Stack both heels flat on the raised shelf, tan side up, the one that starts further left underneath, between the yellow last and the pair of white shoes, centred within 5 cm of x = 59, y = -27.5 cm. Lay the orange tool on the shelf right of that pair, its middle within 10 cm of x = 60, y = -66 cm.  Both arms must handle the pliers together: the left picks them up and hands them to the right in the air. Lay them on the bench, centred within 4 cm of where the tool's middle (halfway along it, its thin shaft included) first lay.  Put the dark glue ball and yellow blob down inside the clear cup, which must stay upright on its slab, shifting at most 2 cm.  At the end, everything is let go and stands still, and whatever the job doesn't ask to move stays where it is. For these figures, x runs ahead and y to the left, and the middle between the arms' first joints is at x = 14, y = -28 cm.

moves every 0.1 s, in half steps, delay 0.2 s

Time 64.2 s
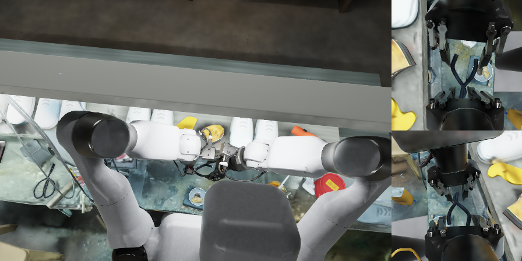C566 R511782337448585505521506598056e596644306 L500788339508600502493503400028e445640316

R501500504
R501500506
R501500504 L496482499
L494466499
L475446508502500498525
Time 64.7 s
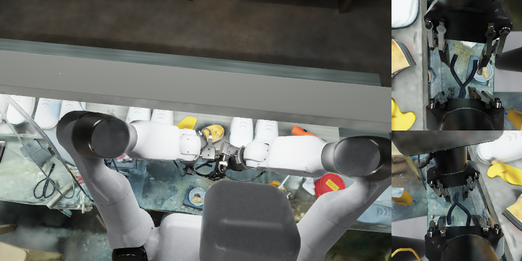C566 R511782338448585506521506598056e596644306 L500787339508600501493502400030e444639314

L457438512500500498525e471462423
L440440519500498500540e472464417
L429444526502498502538
L456466518502496498528
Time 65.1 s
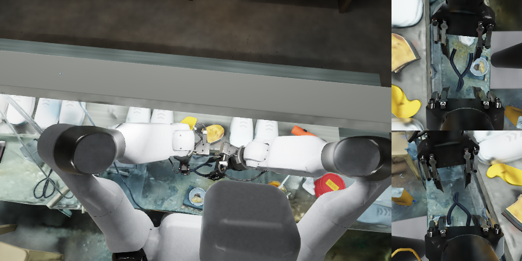C566 R511782338448585506521506598056e596644306 L492776340508600501491501400060e439634304

L487488510502496498512
Le508496497
hold
hold
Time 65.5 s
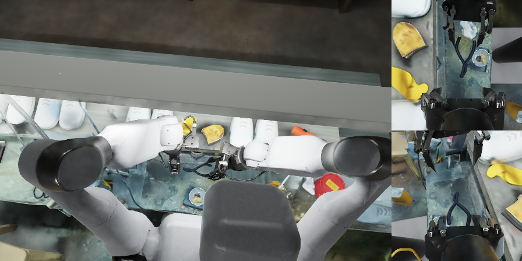C566 R511782338448585506521506598056e596644306 L487772343508600502493502400088e436632297

hold
hold
R507516507498506502490e499508510
R532556530499526504490e495528535
R574606552498550502490e491552564
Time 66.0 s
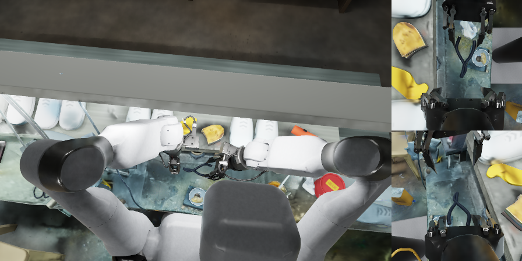C566 R511783338447585507522506597056e596646309 L487772343508600502493502400088e436631297

R622644551497564496490e487572579
R661652536498568488490e485582579
R668632517501558482490e485576565
R621584501502536486490e490552542
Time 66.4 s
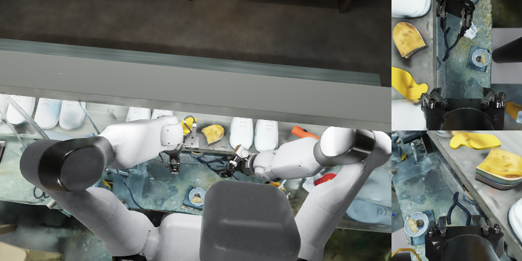C566 R529804348453584526555506583056e594654318 L487772343508600502493502400088e436631297

R550534495499514494490e496522517
R508506501
R499498504
R499498504
